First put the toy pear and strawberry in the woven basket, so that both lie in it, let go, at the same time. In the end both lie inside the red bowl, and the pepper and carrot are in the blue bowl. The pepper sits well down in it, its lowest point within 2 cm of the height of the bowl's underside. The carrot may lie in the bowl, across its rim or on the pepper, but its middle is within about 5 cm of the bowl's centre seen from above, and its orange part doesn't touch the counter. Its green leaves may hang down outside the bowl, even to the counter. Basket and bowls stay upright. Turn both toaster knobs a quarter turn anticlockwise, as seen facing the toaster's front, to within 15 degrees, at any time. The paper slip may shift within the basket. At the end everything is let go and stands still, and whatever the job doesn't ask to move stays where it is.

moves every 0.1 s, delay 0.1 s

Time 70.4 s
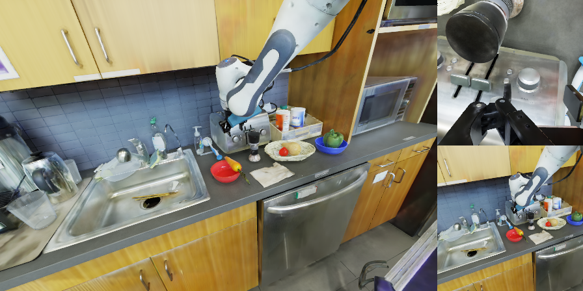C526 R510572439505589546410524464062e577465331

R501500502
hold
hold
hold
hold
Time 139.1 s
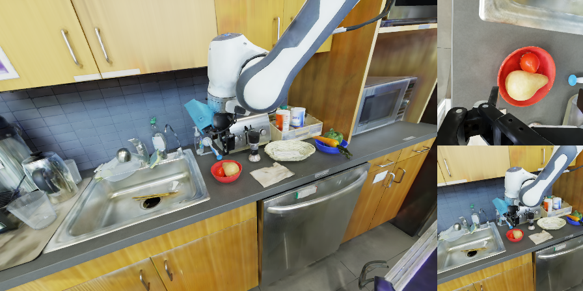C526 R492565385485594531460466585086e595448322

R498501501
R498501501
R498501501
R498501501
R498500501
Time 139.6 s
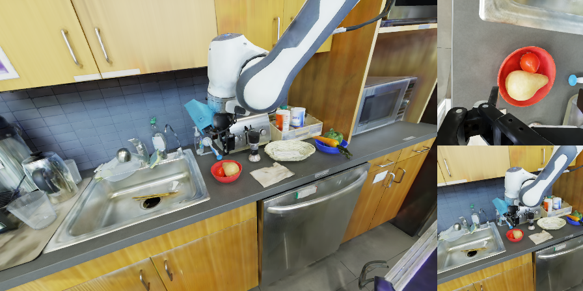C526 R492565385485594531460466585086e595448322

R498500501
done
